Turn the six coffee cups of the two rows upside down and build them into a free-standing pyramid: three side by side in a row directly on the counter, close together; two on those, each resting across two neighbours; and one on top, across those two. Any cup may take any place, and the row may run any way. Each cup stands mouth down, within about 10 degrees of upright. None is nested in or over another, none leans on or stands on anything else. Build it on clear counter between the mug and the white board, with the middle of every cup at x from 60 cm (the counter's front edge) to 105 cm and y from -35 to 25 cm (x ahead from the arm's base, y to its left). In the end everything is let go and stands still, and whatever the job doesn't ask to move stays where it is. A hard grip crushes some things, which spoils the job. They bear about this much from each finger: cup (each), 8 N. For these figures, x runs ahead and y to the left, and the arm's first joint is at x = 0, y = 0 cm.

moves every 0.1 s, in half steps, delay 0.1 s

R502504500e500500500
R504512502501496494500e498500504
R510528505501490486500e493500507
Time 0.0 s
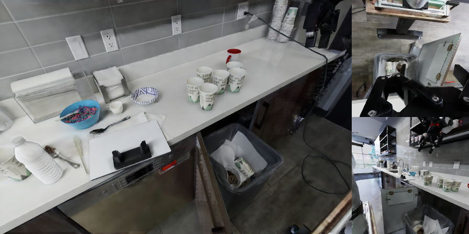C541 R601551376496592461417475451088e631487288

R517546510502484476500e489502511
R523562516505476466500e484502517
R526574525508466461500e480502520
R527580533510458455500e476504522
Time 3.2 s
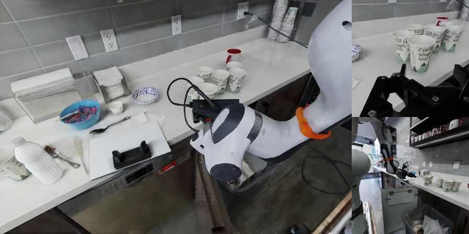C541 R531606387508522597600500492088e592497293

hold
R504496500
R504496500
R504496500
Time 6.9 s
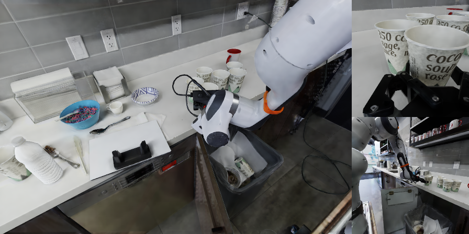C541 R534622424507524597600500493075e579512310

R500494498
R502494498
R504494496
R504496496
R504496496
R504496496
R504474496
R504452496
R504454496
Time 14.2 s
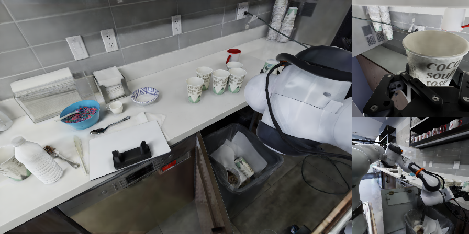C541 R621609462511476596401497510075e561554320

R493550525e506546521
R494546523e506544519
R492542519
R492544519
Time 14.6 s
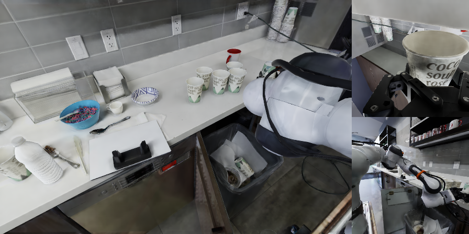C541 R621612464510476596401498510075e561557321

R494546518
R496542518
R496538518
R496532516
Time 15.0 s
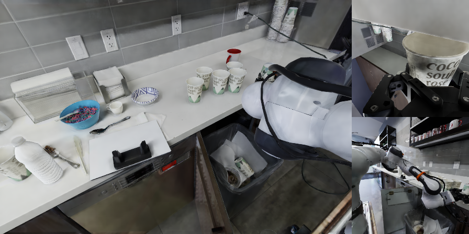C541 R620614464510476596401498510075e561560322

R496530516
R496528516
R496528516
R499524514
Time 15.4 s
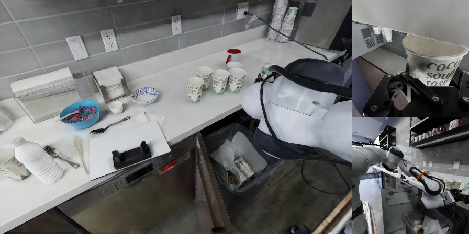C541 R620615465510476597400498510075e561560322

R499518510
R497508506
R496502502
R494496499
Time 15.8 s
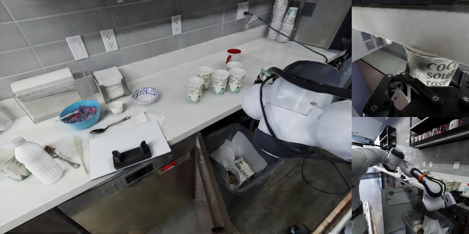C541 R620618466509477597400498509075e562562324

R494496497
R496496498
R496496496
R498496496
R498498496
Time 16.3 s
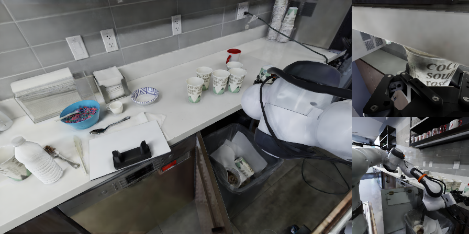C541 R620618467509476597400498509075e562562324

R498498496
R498500496
R498500496
R500500496498500498513
R500500496498500500513
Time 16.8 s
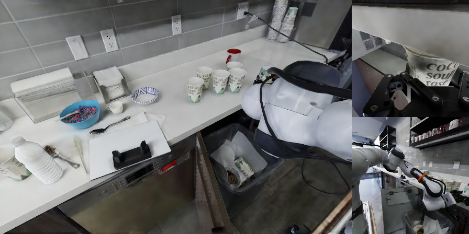C541 R620618467509476597400499509076e562562324

R500498496500500500511
R500498496
R498498496
R500498498
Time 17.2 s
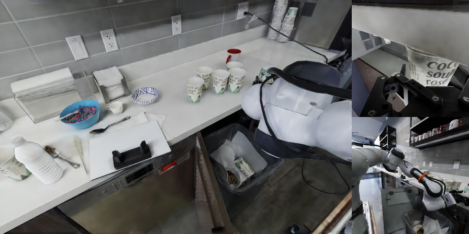C541 R620618466508476597400499508088e562562324

hold
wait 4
R500496482
R498494462
R490492435
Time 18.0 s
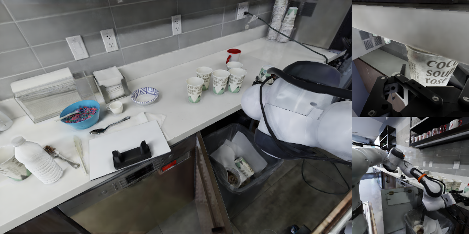C541 R620618466508476597400500508088e562562323

R484492414
R484490420
R478484417499502514500
R474478417496502524500
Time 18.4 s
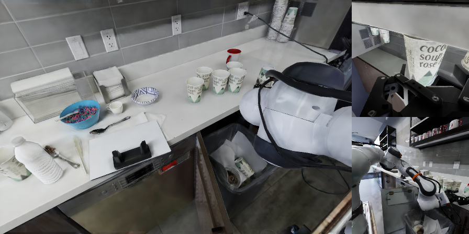C541 R617618456507478597400500507088e558559316

R468474412493504531500
R481476432495506526500
R474474435493506529500
R468472439491508531500
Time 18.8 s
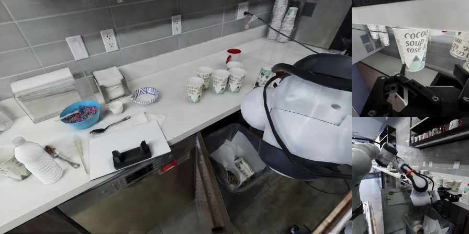C541 R610616445507481598401491505088e555550306

R458468436491508535500
R469470451493508529500
R463468452493510531500
R458468456491512533500
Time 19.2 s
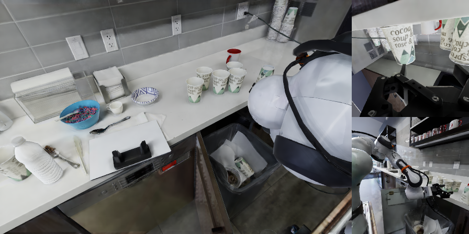C541 R602614436509487599402479506088e556539298

R446464457490512537500
R457468466493510529500
R453468469491510529500
R449468471491512529500
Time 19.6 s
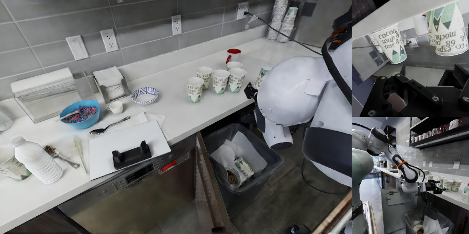C541 R593611430511492599407464508088e559528290

R438464472491514531500
R452470479491512525500
R443472482491512527500
R439472486489512529500
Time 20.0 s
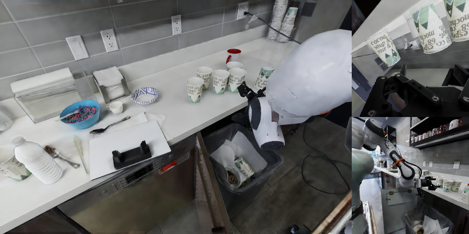C541 R583608425514497599413453511088e564520285

R427470487489514533500
R438472494491512525500e528466483
R432476499491512527500e519478488
R425482505491512529500
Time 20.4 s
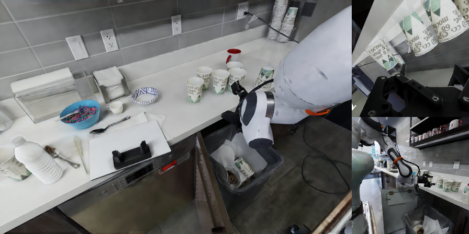C541 R574606421518503598420442516088e569513283

R411484507491512531500
R425486511493508525500
R430500515493508527500
R442510520493510527500
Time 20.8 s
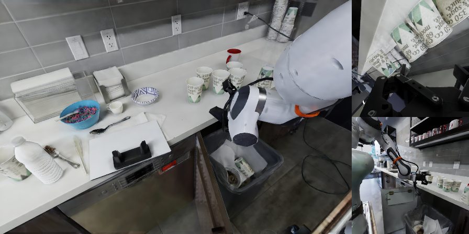C541 R563604420520509597429432521088e571512282

R445518525491512527500
R449520529491510525500
R461516528494508520500
R473518529494508520500e478526516
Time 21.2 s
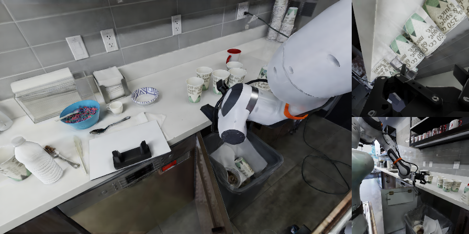C541 R557607421523514596439425525088e571512283

R481520528496508520500
R483522528496508520500
R483524530498508520500
R483526530498508520500
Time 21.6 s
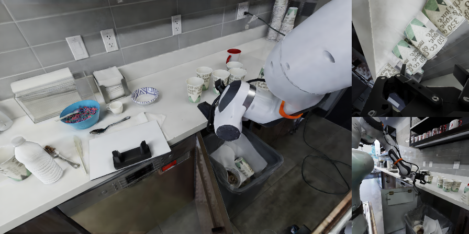C541 R555608422524519595445422529088e570512285

R483528530498508520500
R483526528498506518500
R484520525511514553500
R486514523522522587500
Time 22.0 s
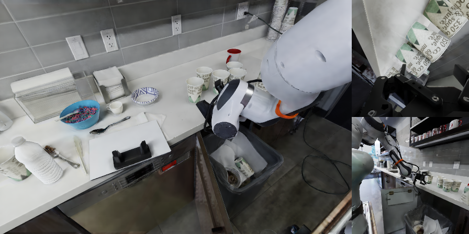C541 R555611423526522594453418532088e570513287

R486512521529528613500
R486512521532530624500
R488510521533532630500
R488510521535532632500
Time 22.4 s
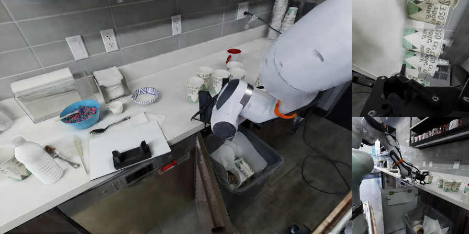C541 R554611423525522594504403522088e570513288

R488508521535532634500
R488508519535532634500e496508522
R488506519535532634500e498506522
R488504519537532634500
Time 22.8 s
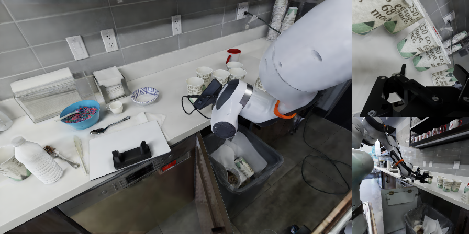C541 R554613423525523594565424501088e570513288

R488498519537532634500
R488494519537532634500
R488492517527524597500
R490492517516514560500
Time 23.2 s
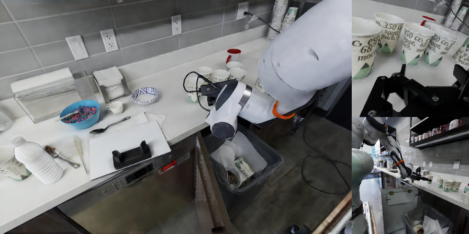C541 R554614424526523594596480479088e570514290

R490492517509506531500
R490492517506504519500
R490494515505502513500
R490494515505502511500
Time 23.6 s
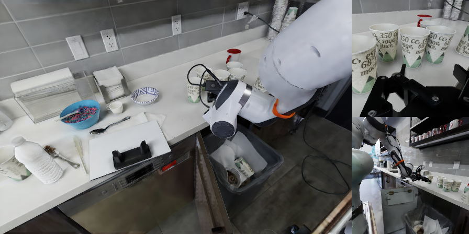C541 R554613424526523594597496475088e570513290

R492496515503500506500
R495498512
R495500506
R498502502
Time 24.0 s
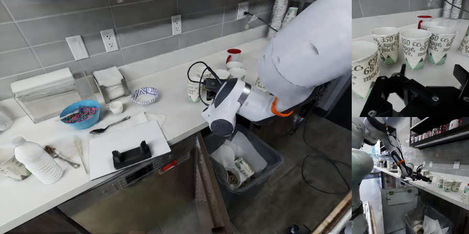C541 R553612426525523594597500474088e570513291

hold
hold
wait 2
R508518525500500498493
R515532548500500498493
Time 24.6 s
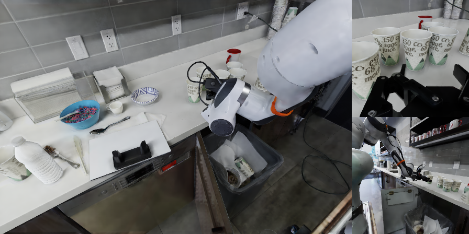C541 R553612426525523594597500474088e570514292

R515542574500500500495
R509548593
R501548597
R490538602
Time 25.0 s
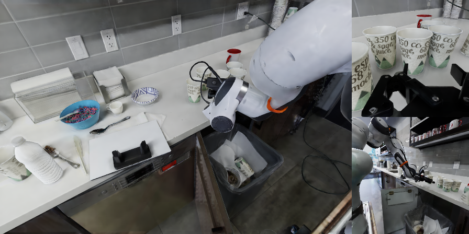C541 R556616434526522594596500473081e568519297

R482528601
R478520580
R483520573
R490522563
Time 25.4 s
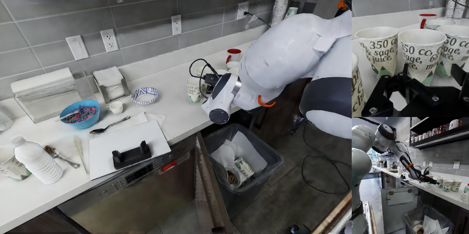C541 R556619448526522594596501473081e565526306

R491520547
R494520538
R493520531496498496500
R492518523494498495500
